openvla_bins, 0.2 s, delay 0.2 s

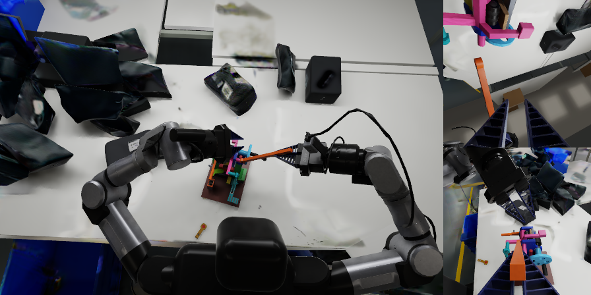R 178 20 882, -90 -8 43, 28 -86 42, 11. L 66 -15 940, 67 -3 74, -7 -100 2, 25. Camera 1298, 2 -38 -93

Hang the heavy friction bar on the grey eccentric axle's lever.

133 124 130 163 140 115 0 139 127 128 144 137 135 64
